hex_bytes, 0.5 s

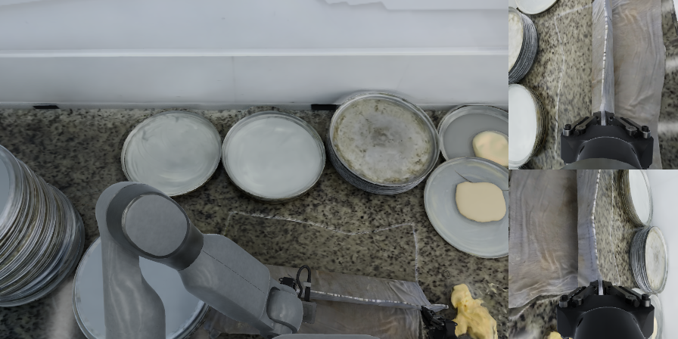R 436 1117 174, -10 69 72, 8 -72 69, 10. L 97 1094 218, 22 91 34, -11 37 -92, 10. Camera 1268, 0 89 46, 100 0 0

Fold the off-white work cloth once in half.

7D24B88828248907F6F337ACAF59CD56D7F7792F50
